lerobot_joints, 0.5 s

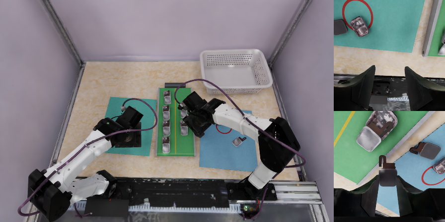R joints 42 96 68 -45 3 -2, 253 -90 74, 24 16 -96, 68 -73 4, 33. L joints -35 62 51 -60 -13 -34, 174 207 120, 38 0 -93, 2 -100 0, 55. Camera -157 25 954, 51 3 -86, 1 -100 -3
{"right_j1.pos": 42.3, "right_j2.pos": 95.8, "right_j3.pos": 68.4, "right_j4.pos": -45.1, "right_j5.pos": 3.3, "right_j6.pos": -1.8, "right_grip.pos": 38, "left_j1.pos": -34.6, "left_j2.pos": 61.6, "left_j3.pos": 50.7, "left_j4.pos": -60.2, "left_j5.pos": -13.0, "left_j6.pos": -33.9, "left_grip.pos": 63}

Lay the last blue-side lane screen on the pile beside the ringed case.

{"right_j1.pos": 25.3, "right_j2.pos": 107.1, "right_j3.pos": 83.7, "right_j4.pos": -60.3, "right_j5.pos": -18.2, "right_j6.pos": -76.5, "right_grip.pos": 31, "left_j1.pos": -34.6, "left_j2.pos": 61.6, "left_j3.pos": 50.7, "left_j4.pos": -60.2, "left_j5.pos": -13.0, "left_j6.pos": -33.9, "left_grip.pos": 63}
